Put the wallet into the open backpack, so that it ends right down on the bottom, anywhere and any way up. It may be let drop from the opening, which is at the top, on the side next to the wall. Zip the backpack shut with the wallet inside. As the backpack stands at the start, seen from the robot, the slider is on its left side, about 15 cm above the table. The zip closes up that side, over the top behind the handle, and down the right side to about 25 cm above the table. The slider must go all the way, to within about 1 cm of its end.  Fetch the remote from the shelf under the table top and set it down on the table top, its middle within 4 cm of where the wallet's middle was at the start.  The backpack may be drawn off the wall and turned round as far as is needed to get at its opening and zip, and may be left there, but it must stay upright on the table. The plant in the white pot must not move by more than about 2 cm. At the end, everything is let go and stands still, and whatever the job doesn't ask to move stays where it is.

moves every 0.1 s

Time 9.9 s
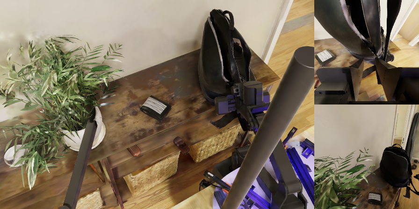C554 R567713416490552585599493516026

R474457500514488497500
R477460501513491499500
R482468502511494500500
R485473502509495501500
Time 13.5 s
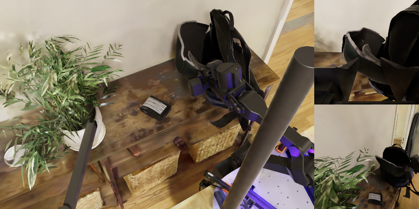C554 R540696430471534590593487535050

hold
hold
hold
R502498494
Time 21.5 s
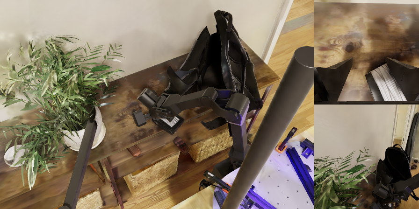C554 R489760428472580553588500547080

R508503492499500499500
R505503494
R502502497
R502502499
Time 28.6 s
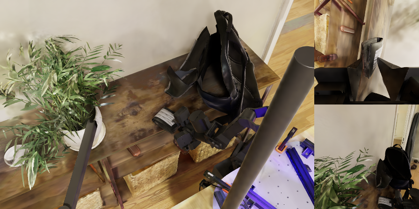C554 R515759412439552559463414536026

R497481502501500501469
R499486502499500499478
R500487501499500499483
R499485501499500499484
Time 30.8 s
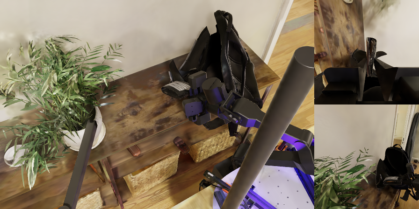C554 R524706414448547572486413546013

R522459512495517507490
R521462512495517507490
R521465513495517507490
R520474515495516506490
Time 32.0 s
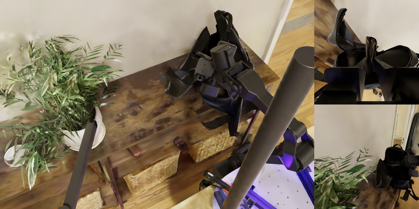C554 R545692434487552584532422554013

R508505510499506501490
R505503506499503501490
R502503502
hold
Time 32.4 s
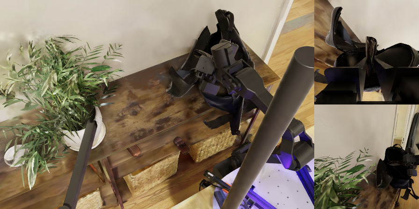C554 R546692436489553584535423553013

R501502500
hold
R501502500
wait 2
R500501500500500499518
R500501500500500499518
R500501500500500500517
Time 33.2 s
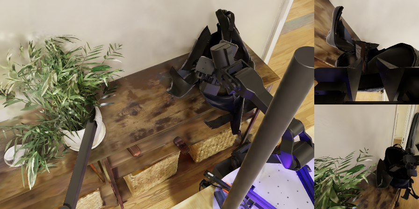C554 R546693435489553584534423553032

hold
hold
hold
hold
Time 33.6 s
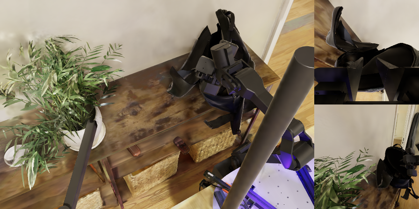C554 R546693436489553584535423553031

hold
hold
hold
hold
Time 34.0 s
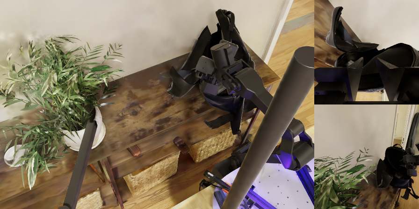C554 R546693436489553584535423553031

R504500501500501500500
R507500501500502500500
R511500501500504500500
R514501501500505500500
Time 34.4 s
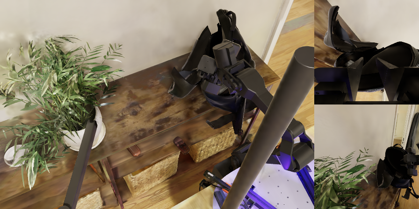C554 R549692436491552585537423552031

R518502502499506500500
R520500503499507500500
R520500502499507501500
R519500502500507501500
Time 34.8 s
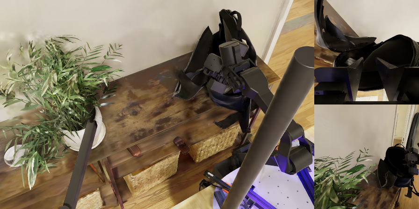C554 R556693437499553585541423549031

R519500502500507501500
R519501502500506500500
R518500502500506500500
R516500502500505500500
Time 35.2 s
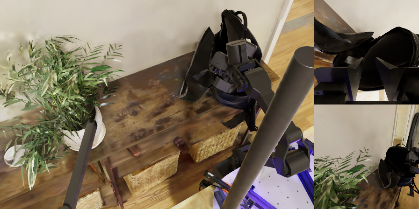C554 R563693438506553584546424545031

R512500502500504500500
R510500501500504500500
R506501500
R503500500
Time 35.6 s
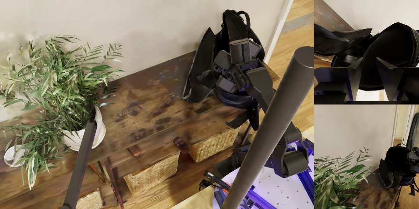C554 R567693438509553584547423543030

hold
hold
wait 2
R497498495500498501500
R493496490499497501500
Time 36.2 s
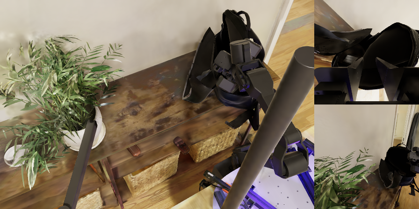C554 R566692437508553584547424544030

R488493484499494502500
R485491480500492502500
R480496475500491505500
R476501471500490508500
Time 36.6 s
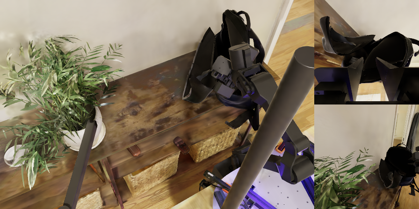C554 R560690428497554584546426549030

R471513468499490513500
R468523468498490516500
R467535475496493519500
R468541480495495520500
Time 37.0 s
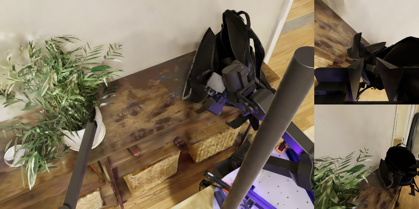C554 R548700417475554581555439557030

R473546491495501521500
R477548499495505521500
R479550504494508521500
R480550505494508521500
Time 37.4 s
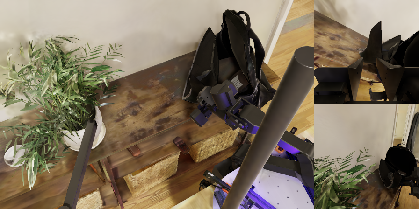C554 R539719416466551579574462556030

R481550506495508520500
R482549506495508519500
R486542508496507517500
R490538510497507514500
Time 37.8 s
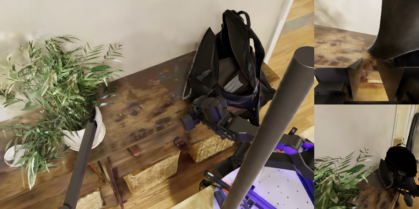C554 R533738419463547580587486548030

R494534512498507511500
R496531513499506509500
R498524512500505507500
R498520511500504505500
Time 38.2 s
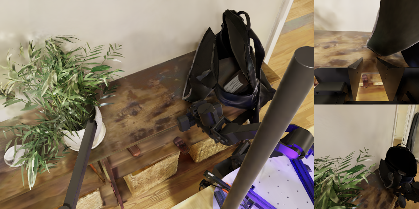C554 R531749424465544583591496541030

R498515507500503504500
R499512505500503503500
R499506502
R499503501
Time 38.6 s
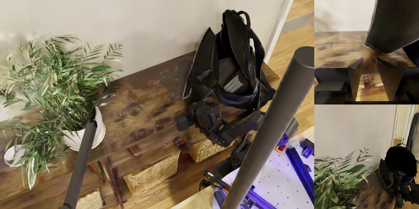C554 R531752426467542584593499537030

hold
hold
hold
hold
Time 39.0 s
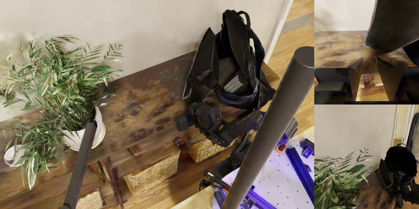C554 R531753426467542584593499537030

R502501501500500501540
R504502503501501501540
R507504505501502500540
R508505507501503500519
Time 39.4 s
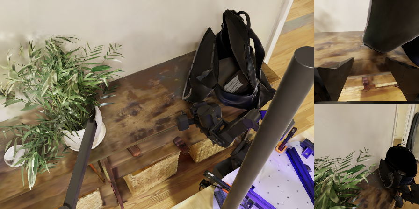C554 R533753428468541585593500535082

R508505511502504500506
R504503513503503501500
R503502514504503501500
R501502513504503501500
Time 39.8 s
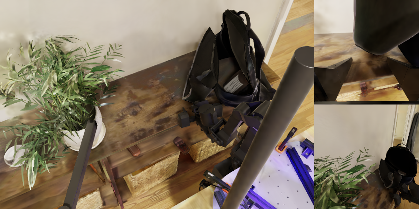C554 R535755433471537588595499531085

R497499508503501501500
R493495505
R491493502501498500500
R491493501502497500500
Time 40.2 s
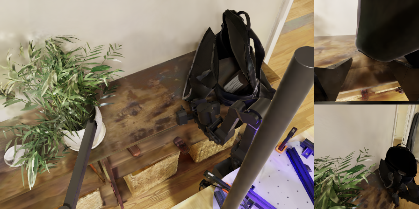C554 R532753435471535589595499532085

R491493501502498501500
R490492501502498501500
R490491502503497501500
R490489502504497501500
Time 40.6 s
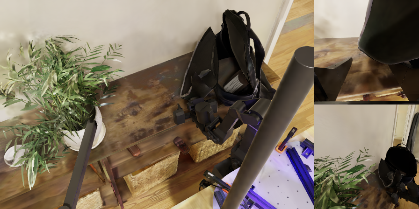C554 R528751435467532589594499535085

R489485502505497502500
R488483502505497502500
R488481502506497503500
R487480501506497503500
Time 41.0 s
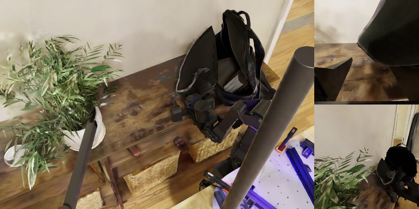C554 R524744436462524589592499539085

R487476501507497503500
R487474501508497503500
R489473501507498503500
R490470501506498503500
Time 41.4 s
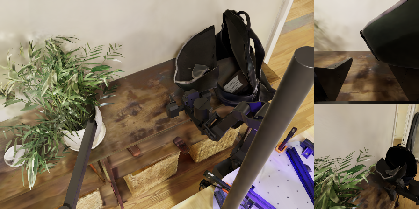C554 R519734436458514590591499542085

R493469501505498502500
R495468500504498502500
R498468499503499501500
R501468499502500501500
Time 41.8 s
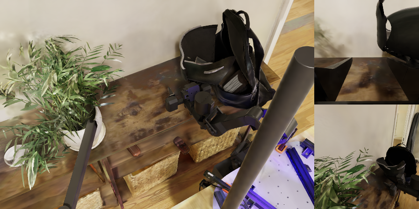C554 R518722436457509590590499544085

R505468499
R508469499501502501500
R510473499
R512474498501502500500
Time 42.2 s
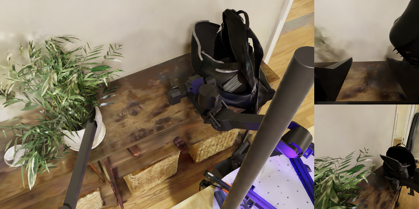C554 R521711436458507591591499542085

R514478499501503500500
R513480498
R512485499500502500500
R512489499500503500500
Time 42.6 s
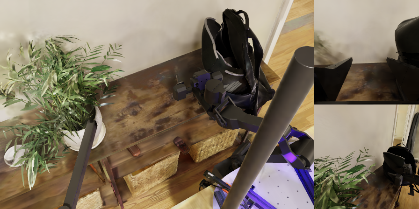C554 R526704435461507592592499539085

R510491499
R509492499500502500500
R508492500
R506494500500501500500
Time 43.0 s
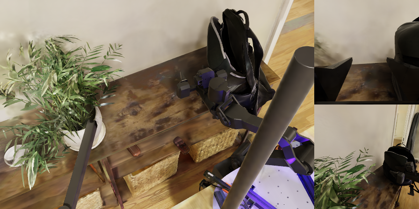C554 R529701435464507593593499536085

R504497500
hold
hold
hold
R502500500500501500500
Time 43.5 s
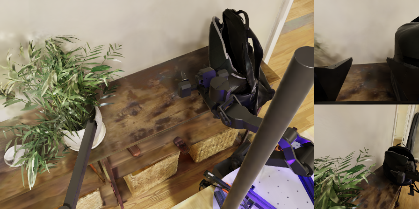C554 R530700435464507593593499536085

R504499500
R506499499500502500500
R509498500
R510499500500503500500
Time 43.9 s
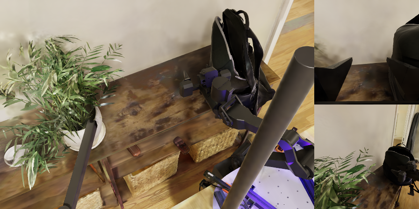C554 R533699435467507594594499534085

R512498501500504500500
R511499500500504499500
R510499500500503499500
R507498499500502500500
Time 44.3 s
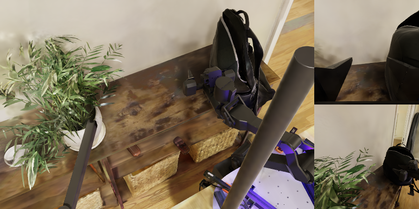C554 R537699435471507595596499529085

R506499500
R504499500
hold
hold
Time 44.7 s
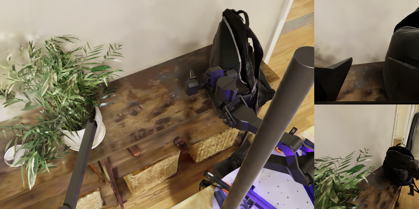C554 R538699435472507596596498528085

hold
hold
R501499494498499500460
R502499488496498499460
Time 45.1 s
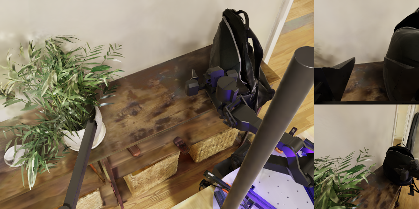C554 R539698434471508595596498529060

R503498479493496499460
R505498474491495499480
R516496471484499507500
R525497471477503514500
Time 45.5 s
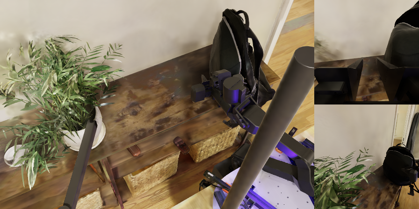C554 R543697423468523592595508531031

R532497477474511523500
R533499483474516527500
R533498487476521528500
R532499488478524527500
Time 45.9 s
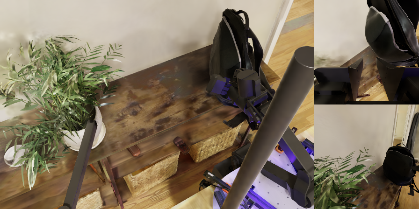C554 R556695416476543587587549499030

R528502490481525528500
R527505493484527529500
R521511497488528530500
R519514499492529530500
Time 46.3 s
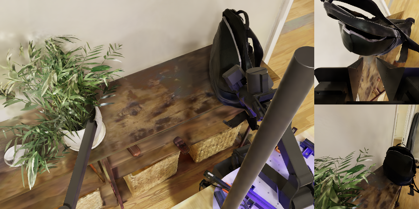C554 R567697414489554583553574459030

R517517501494529530500
R518518501496529531500
R516517501498528532500
R516517502498529531500
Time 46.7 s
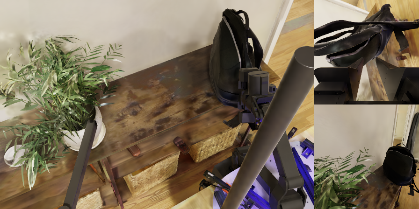C554 R573705415499558582499582442030

R516517502499529531500
R517518501500530531500
R517519502501530531500
R516519503502529530500
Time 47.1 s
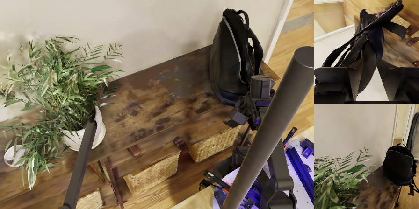C554 R580712415509560580443569455030

R515522505503529531500
R515525506504529531500
R513526507505527528500
R511525507505525526500
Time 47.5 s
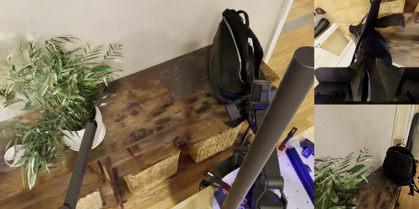C554 R585722417516560578409540487030

R509521506504520521500
R508518504503516517500
R505513503502511511500
R503508502502508508500
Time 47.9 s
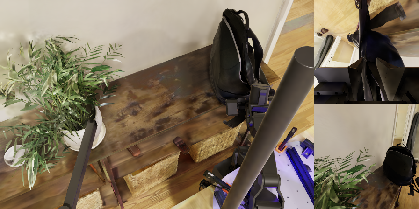C554 R587728419519560578402520509030

R501505501501504504500
hold
hold
hold
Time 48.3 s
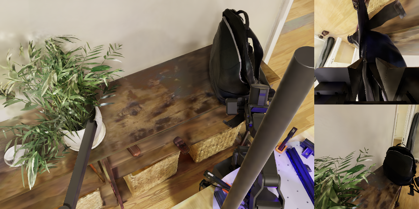C554 R587728419520560578402518511030

hold
R502501501500501499489
R503502502501501499489
R503501501
R503501501501501500500
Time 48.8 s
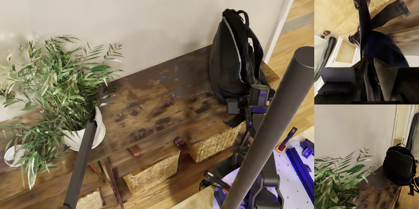C554 R589729419522559578403519513020

R503501502
R503501503502501500500
R503501502
R503502502502501499500
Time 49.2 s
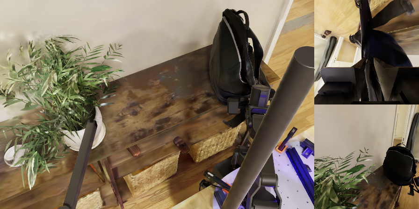C554 R590729420523557579403519515020

R504502502
R503502503501501499500
R504501503501502499500
R502501503
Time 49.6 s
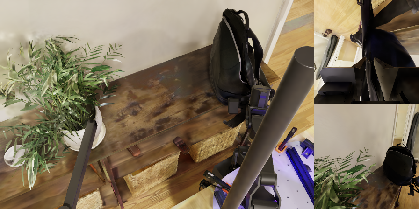C554 R591730421525555580403520516020

R504502502502501500500
R503502503
R502502503502501500500
R502501503
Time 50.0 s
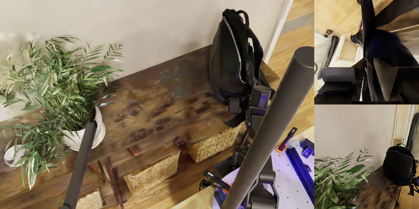C554 R592732423526555580404520518020

R502501502
R502501503501500499500
R500502504
R501503504502500500500
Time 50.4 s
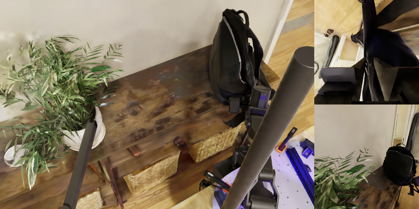C554 R593732424527553580404520519020

R501502504
R501502504
R501502504502500500500
R501502504
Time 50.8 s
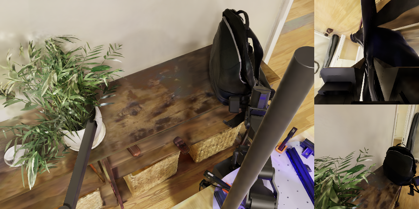C554 R594733425527552581404519519020

R501502503
hold
hold
hold
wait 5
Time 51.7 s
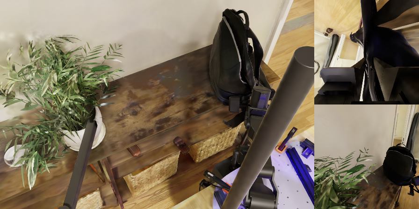C554 R594733426527551582404519519020

R500500500501499499479
R500501500500499499479
R499500500500500500494
hold
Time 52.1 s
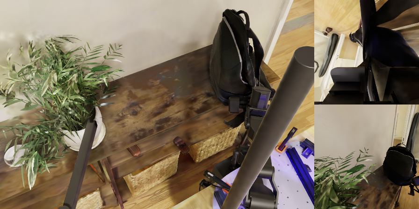C554 R593734426526551582404520519003

hold
hold
hold
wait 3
R501500502
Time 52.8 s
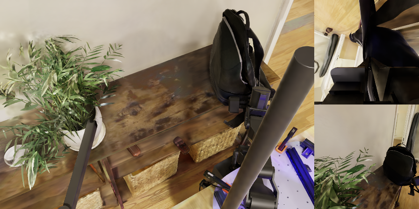C554 R593734426526551582404519519003

R502500503
R501500504
R501500505
R501499505
